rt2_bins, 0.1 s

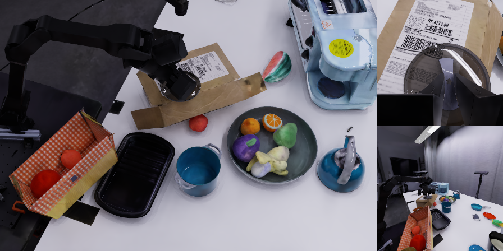R 437 193 151, 34 46 -82, 85 -52 6, 9. Camera 732 -580 1144, -18 53 -83, 94 33 0

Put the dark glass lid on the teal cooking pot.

0 128 128 128 128 128 128 255
